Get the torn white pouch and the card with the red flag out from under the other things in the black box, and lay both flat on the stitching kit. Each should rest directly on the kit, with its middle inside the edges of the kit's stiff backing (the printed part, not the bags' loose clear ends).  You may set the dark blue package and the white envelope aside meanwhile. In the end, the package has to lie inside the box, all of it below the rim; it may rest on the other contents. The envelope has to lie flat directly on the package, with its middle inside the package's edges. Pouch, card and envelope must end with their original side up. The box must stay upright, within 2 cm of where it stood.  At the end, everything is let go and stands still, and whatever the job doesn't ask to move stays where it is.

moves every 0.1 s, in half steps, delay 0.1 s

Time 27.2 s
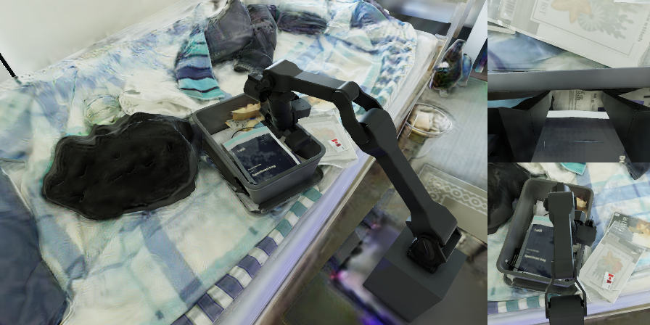C549 R526671416521597510547499412059

R500500500500500500494
R500500500500500500504
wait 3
R495482497508484493500
R489462492513470486500
R484446489516442483500
R484440489515422485500
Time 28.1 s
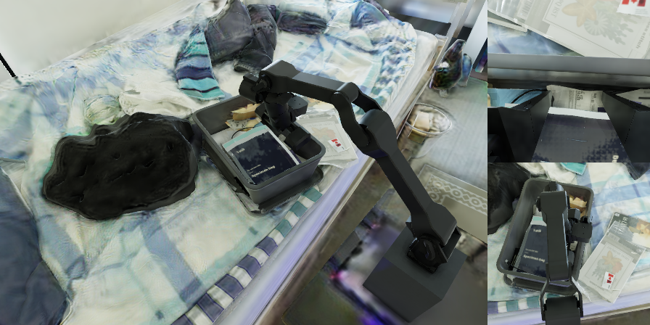C549 R525667414524595519559500420059

R489450492514410491500
R491458494511410494500
R491466494519410496500
R491470494527410499500
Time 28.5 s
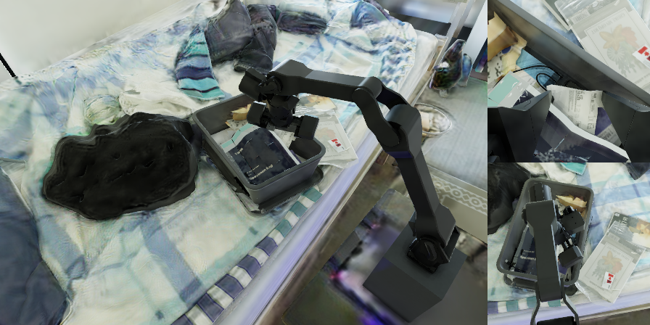C549 R523657412512591539595501468059

R493476496535414501500
R496476497536416503500
R500464500516424499500
R502450500498430491500
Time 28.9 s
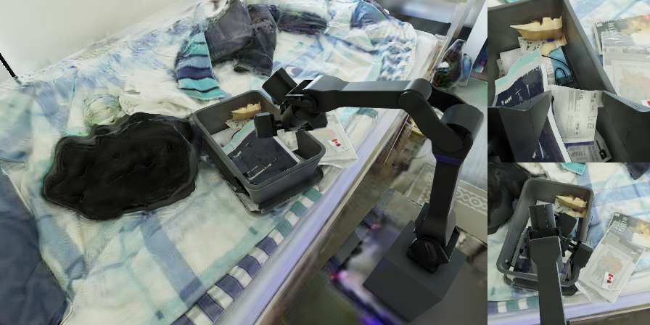C549 R522652412482581556596502528059

R504450501480458486500
R504458503475482485500
R502476500484496490500
R502492500495498497500
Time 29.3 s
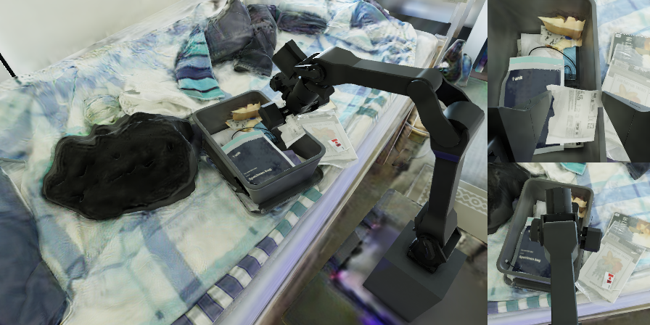C549 R523644412476589539586500551059

hold
hold
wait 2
R514498513498502500500
R527498526496504499500
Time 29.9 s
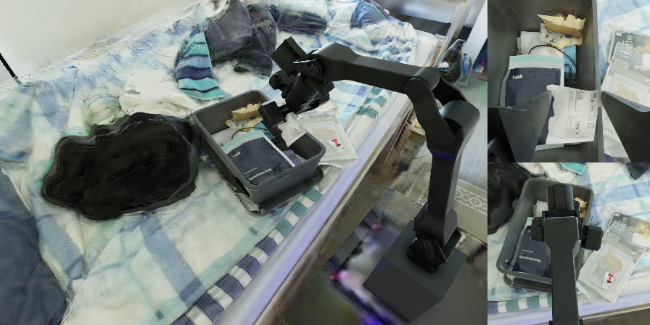C549 R523644412477590538586500552059

R558502555493508496500
R576504575489510496500
R592504589487512493500
R592502590487512493500
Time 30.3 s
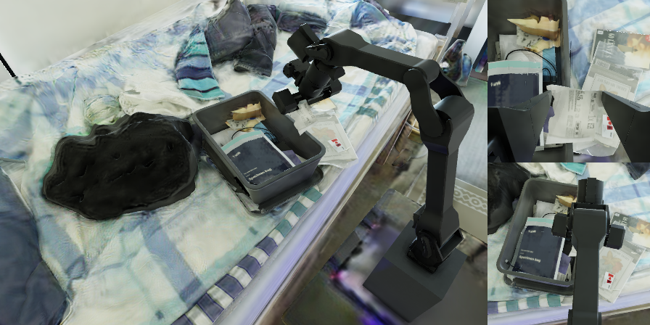C549 R535644424481592534589501546059

R585522583487510493500
R580542578487510493500
R551582549487506495500
R525610526487504495500
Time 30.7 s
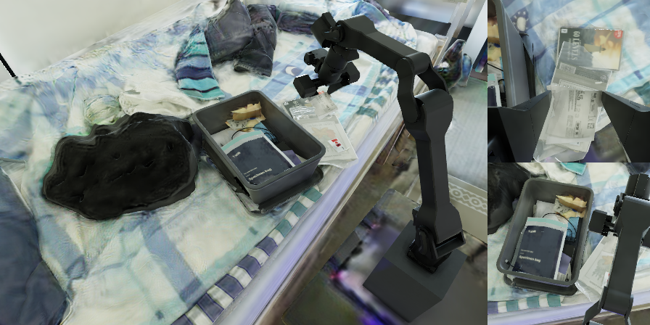C549 R552650440488596527592500540059

R506610509491502496500
R502594502493500496500
R500562500
R500540498496500499500
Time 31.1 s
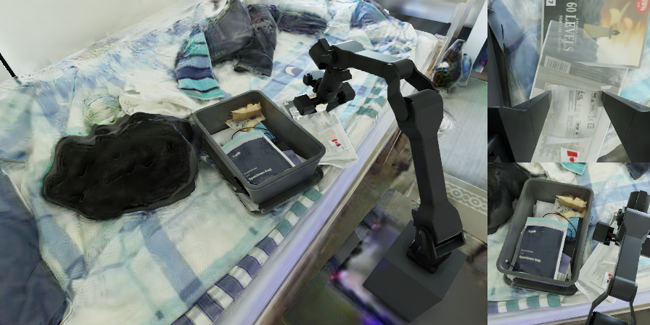C549 R553670442490597521592501539059

R500516500
R500506500
hold
hold
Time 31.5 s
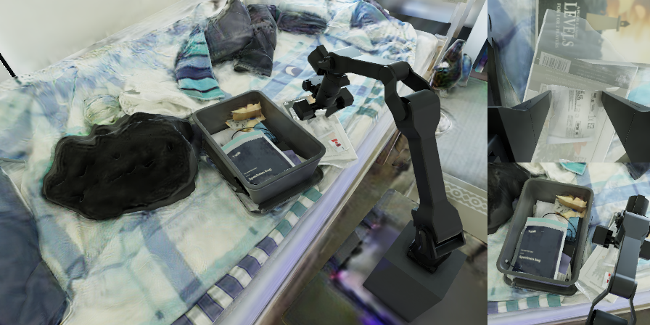C549 R553673442491598520592501539059

R500500500500500500514
R500500500500500500514
R500500500500500500509
hold
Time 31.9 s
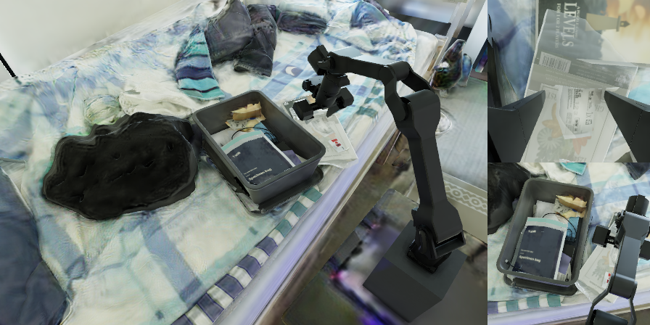C549 R553673442491598520592501539075

hold
hold
hold
R500480500502500500512
R500460500502500500512
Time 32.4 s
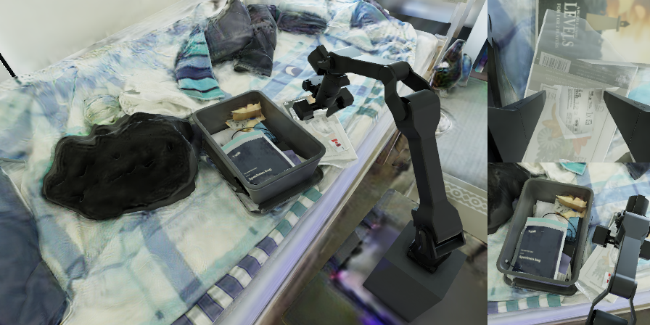C549 R553673442491598520592501539076

R500418500505500503507
R498388500507500504500
R473386494511498506500
R446398487512498509500
